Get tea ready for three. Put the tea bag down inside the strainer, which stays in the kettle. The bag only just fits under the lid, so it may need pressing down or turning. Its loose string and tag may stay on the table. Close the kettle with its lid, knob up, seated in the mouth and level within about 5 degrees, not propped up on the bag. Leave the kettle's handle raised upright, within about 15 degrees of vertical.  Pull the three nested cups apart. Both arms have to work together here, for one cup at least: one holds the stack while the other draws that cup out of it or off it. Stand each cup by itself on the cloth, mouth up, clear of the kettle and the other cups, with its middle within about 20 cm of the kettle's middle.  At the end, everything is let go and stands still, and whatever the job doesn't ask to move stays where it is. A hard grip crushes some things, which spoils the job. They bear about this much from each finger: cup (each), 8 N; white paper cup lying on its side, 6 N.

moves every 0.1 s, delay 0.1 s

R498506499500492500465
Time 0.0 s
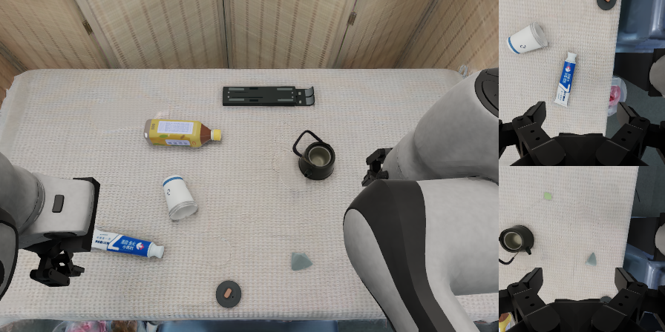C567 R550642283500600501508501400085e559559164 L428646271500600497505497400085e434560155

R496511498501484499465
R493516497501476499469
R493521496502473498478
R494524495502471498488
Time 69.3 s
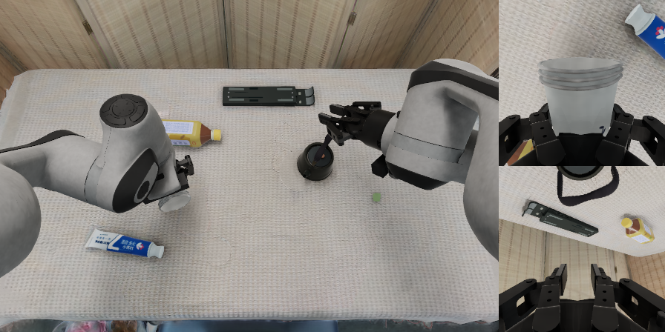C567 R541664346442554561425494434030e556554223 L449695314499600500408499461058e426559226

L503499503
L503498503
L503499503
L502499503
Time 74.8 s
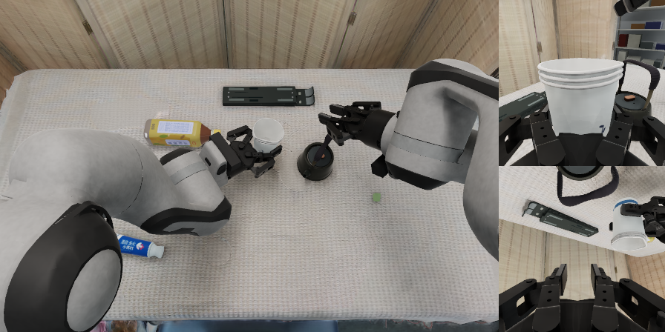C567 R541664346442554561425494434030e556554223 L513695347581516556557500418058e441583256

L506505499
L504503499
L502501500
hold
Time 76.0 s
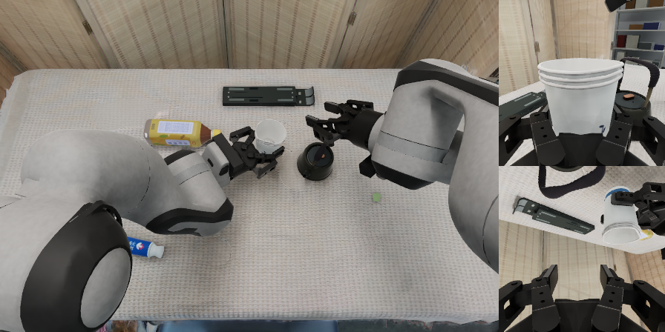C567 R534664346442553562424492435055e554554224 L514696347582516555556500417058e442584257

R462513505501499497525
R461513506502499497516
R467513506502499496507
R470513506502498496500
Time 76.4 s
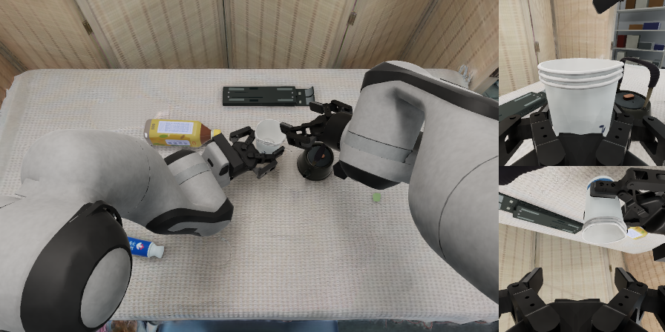C567 R522666346441553561424491435085e550555225 L514696347582516555556500417058e442584257

R476511506502498496500
R479509506502499497500
R482508506502499497500
R485507505502499496500
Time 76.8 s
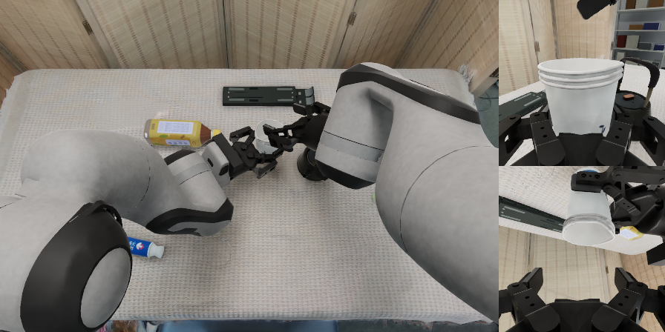C567 R513669346441553561424491435085e546556227 L514696347582516555556500417058e442584257

R488507505502499496500
R490506505502499496500
R490506504502498497500
R491506504502498497500
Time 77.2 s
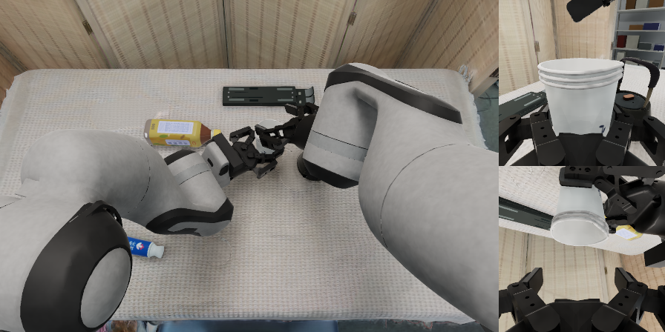C567 R509670347441553561424491435085e544557228 L514696347582516555556500417058e442584257

R491506504502499497500
R493505504502499497500
R495504503502499496500
R497504503502498496500
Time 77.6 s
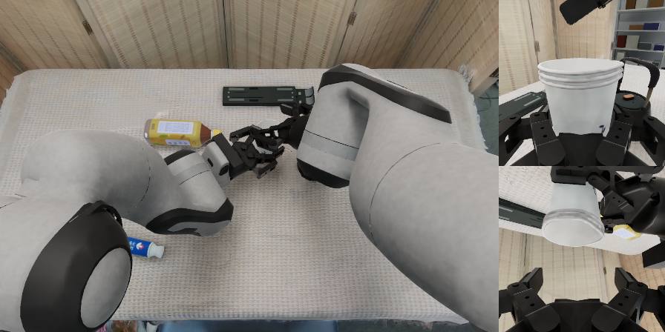C567 R507670347441553561424491435085e543557229 L514696347582516555556500417058e442584257

R499503503502498496500
R500503503502499497500
R500503503502499497500
R500503502502499497500
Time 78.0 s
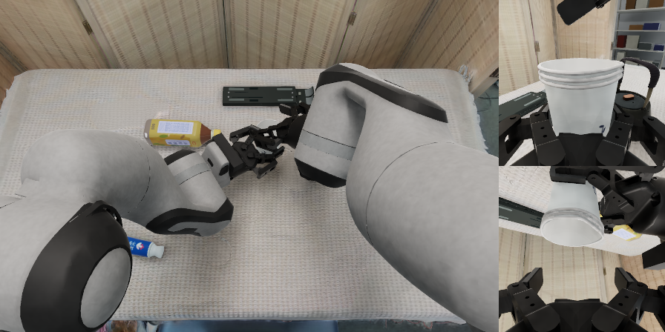C567 R506670347442553561425492435085e543557229 L514696347582516555556500417058e442584257

R500502502
hold
hold
hold
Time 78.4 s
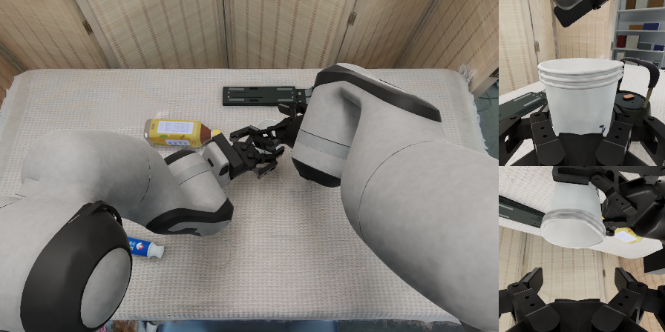C567 R506671347442554561425495434085e542558230 L514696347582515555556500417058e442584257

hold
hold
hold
hold
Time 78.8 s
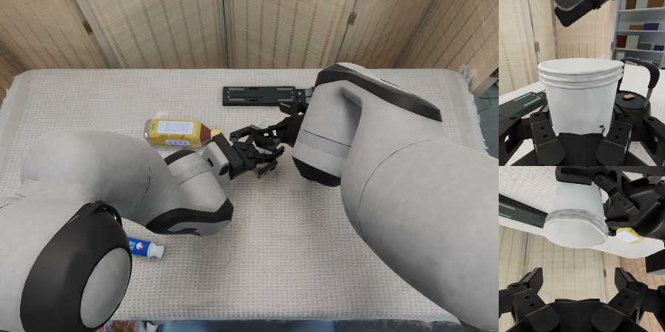C567 R506671348443554562425495434085e541558230 L514696347582515555556500417058e442584257

hold
R497508502501500500500
R495515504502500499500
R494517504
R494520504
R494519505
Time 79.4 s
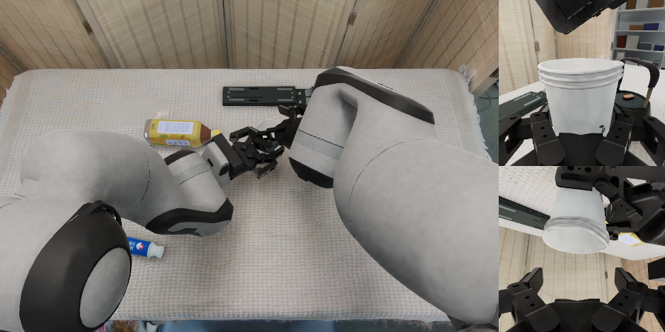C567 R506674348444554563424497435085e540559231 L514696347582515555556500417058e442584257

R495515505502498501500
R496513504
R497511504
R498510503
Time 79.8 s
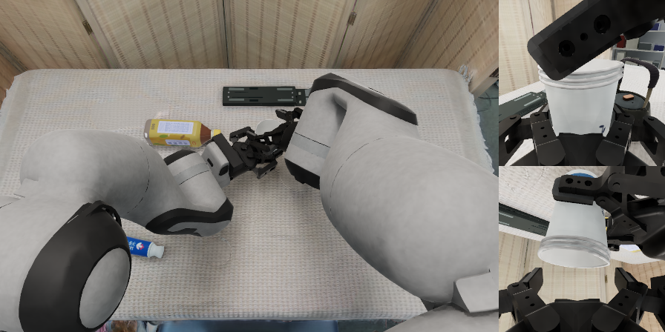C567 R505679348444554563424498435085e537561234 L514696347582515555556500417058e442584256

R498507503
R499508503
R499508503
R499506503
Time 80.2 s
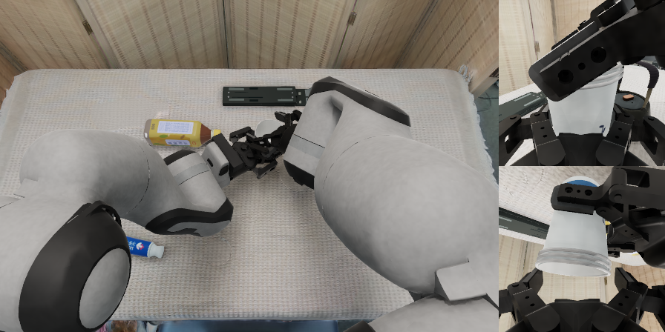C567 R505681348444554563425498434085e535562235 L514696346582515555556500417058e442584256

R499504503
R499502503
R499500503
R500500503
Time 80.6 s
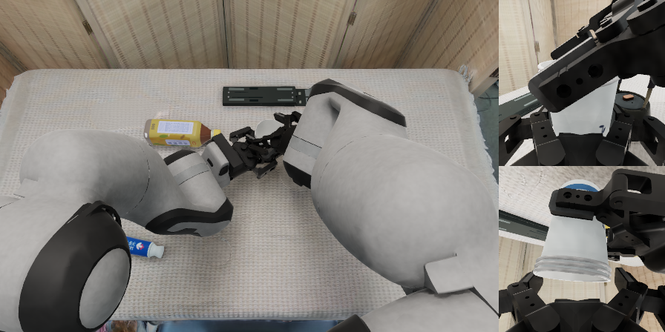C567 R504683348444554563425498434085e535563236 L514696346582515555556500417058e442584256

R501500502
hold
hold
R498500499
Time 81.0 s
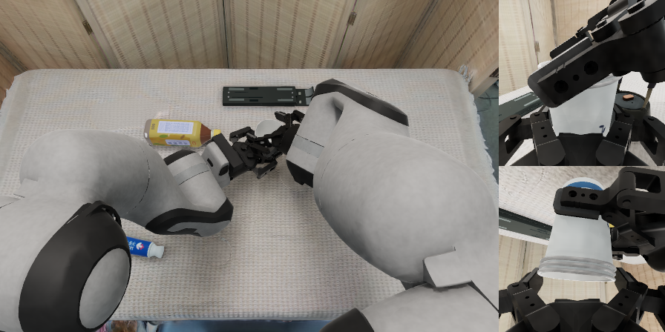C567 R505683349443552563425498434085e535563237 L514696346582515555556500417058e442584256

R498500499
hold
hold
hold
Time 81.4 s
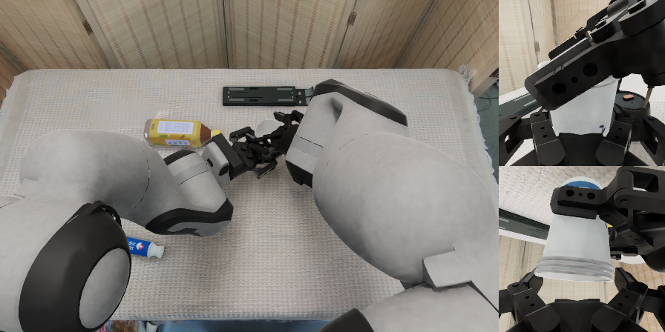C567 R504683349442552563425498434085e535563237 L514696346582515555556500417058e442584256

hold
R501500499500501499477
R500499499500500499477
R500499499500500499481
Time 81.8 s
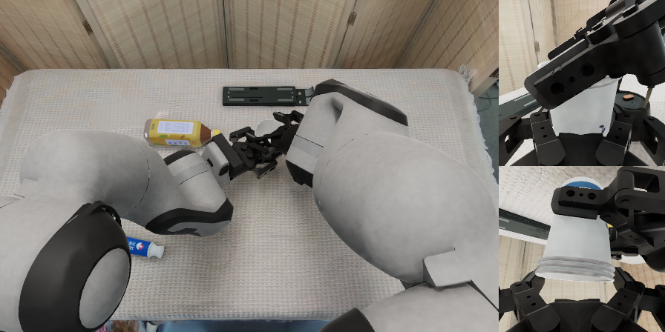C567 R504683349443552563425498434076e535563237 L514696346582515555556500417058e442584256

R500499499499501500490
hold
hold
hold
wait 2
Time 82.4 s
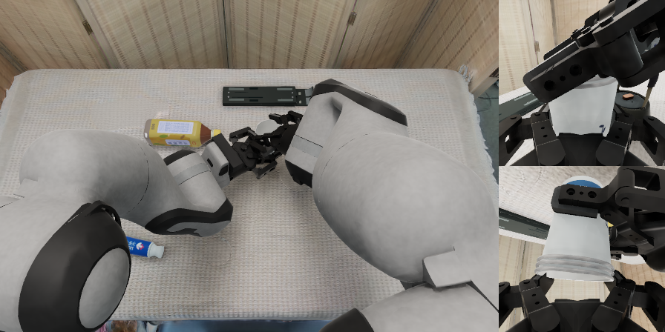C567 R504683349443552563425498434062e535563237 L514696346582516555556500417058e442584256

R501494499
R501488499
R501480499
R500474499
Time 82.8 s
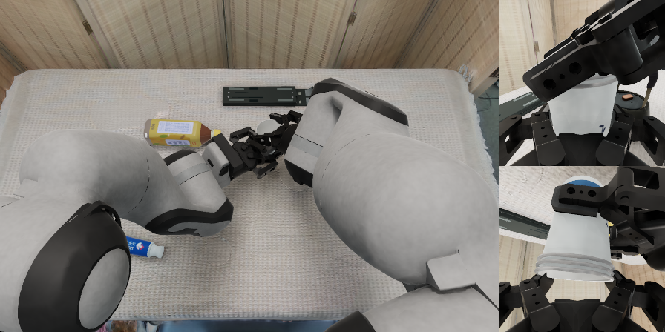C567 R505682349444553563424498434062e535562236 L514696346582516555556500417058e442584256

R499464499
R498457497
R497452496
R497449495
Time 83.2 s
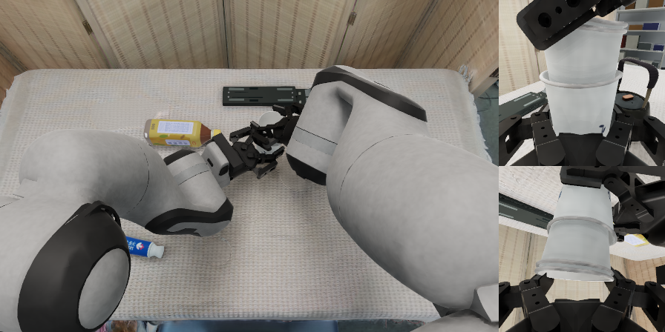C567 R506673350445553564424498436062e539559232 L514696346582516555556500417058e442584256

R497449495
R497451494
R496466494
R496481494
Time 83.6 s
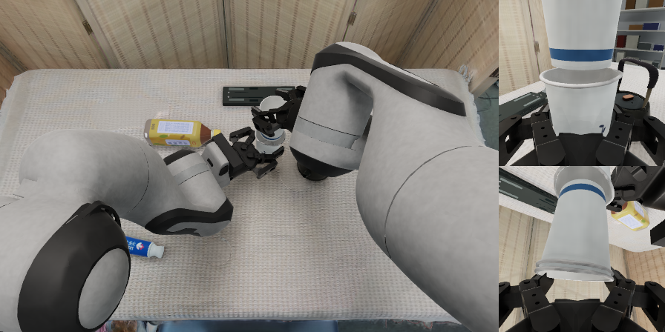C567 R506658351445552565423499436062e546555225 L514696346582516555556500417058e442584256

R495494493
R495503493498497500500
R495505493498497500500
R495505493498497500500
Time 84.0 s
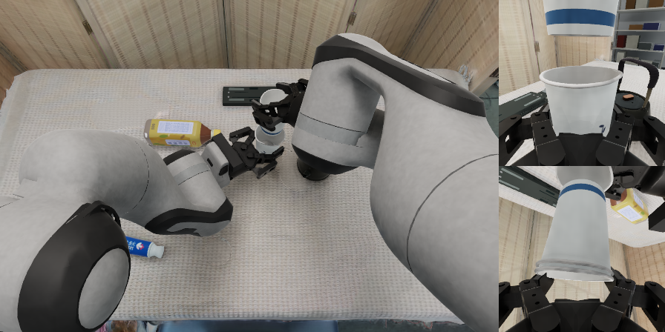C567 R506654351444552565424499436062e548554223 L514696346582516555556500417058e442584256

R496503494
R497501496
R499499498
hold
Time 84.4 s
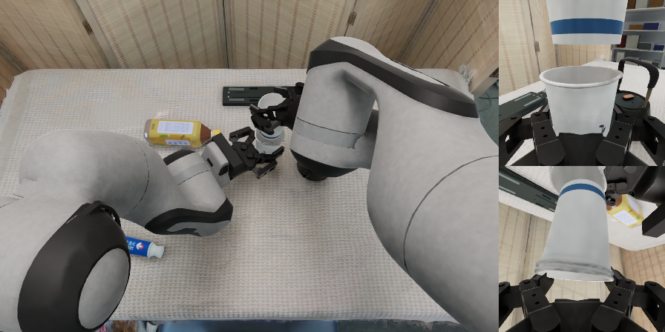C567 R505655349444553563425498434062e548554222 L514696346582516555556500417058e442584256

R500498500
R500498500
hold
hold
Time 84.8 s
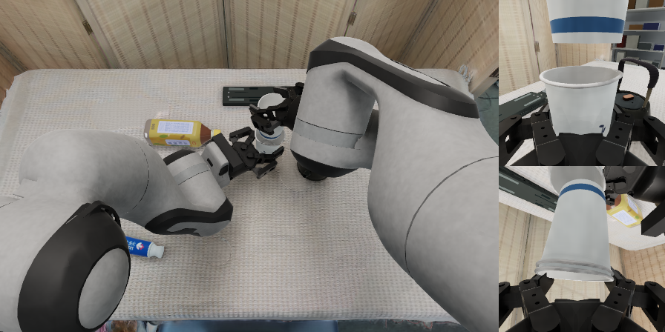C567 R505655349443553563425498434062e548554222 L514696346582516555556500417058e442584256

hold
hold
hold
hold
